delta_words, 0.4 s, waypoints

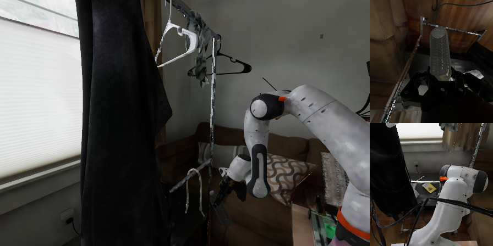R 188 629 775, -36 91 18, -44 0 -90, 59. Camera 840, 0 19 98, 100 -1 0

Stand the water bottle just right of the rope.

R left 129 down 49 away 55 tipaway 7 ccw 12 tipleft 22 close 40
